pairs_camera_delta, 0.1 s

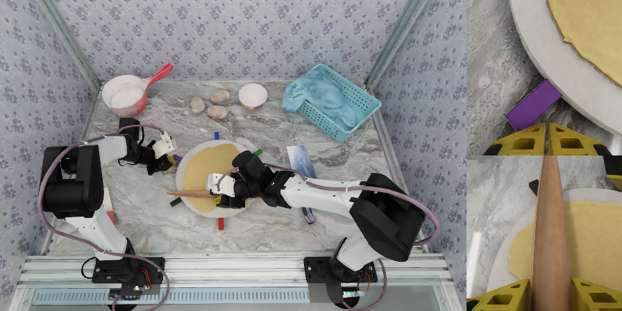R -48 118 825, -74 24 63, 2 -93 37, 27. L -215 23 952, 60 20 77, 37 79 -49, 0. Camera 857, -1 -50 -86

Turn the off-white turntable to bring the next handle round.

R: position x=+1 y=+1 z=+1 rotation rx=+0.0 ry=+0.2 rz=-0.1 grip=-10 | L: position x=+2 y=+0 z=+5 rotation rx=-0.1 ry=-0.6 rz=+0.2
